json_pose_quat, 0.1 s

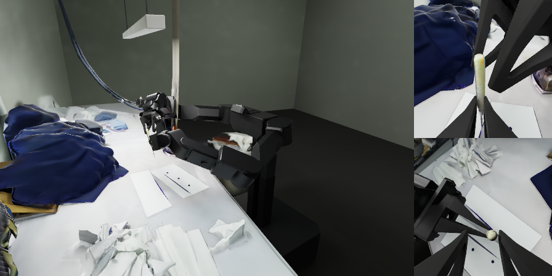R 689 -24 234, 44 64 -63, 60 -73 -32, 38. L 694 -2 190, 21 -91 -35, -97 -23 0, 8. Base. Camera 1056 994 585, -51 -79 -34, -84 55 0
{"right": {"position": [0.689, -0.024, 0.234], "rotation": [0.274, -0.871, -0.243, -0.327], "gripper": 0.038}, "left": {"position": [0.694, -0.002, 0.190], "rotation": [0.355, 0.642, -0.510, 0.449], "gripper": 0.008}, "base": [0.000, 0.000, 0.000]}

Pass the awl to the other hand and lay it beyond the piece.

{"right": {"position": [0.680, -0.040, 0.250], "rotation": [0.274, -0.871, -0.242, -0.329], "gripper": 0.040}, "left": {"position": [0.694, 0.002, 0.189], "rotation": [0.351, 0.652, -0.506, 0.441], "gripper": 0.000}}
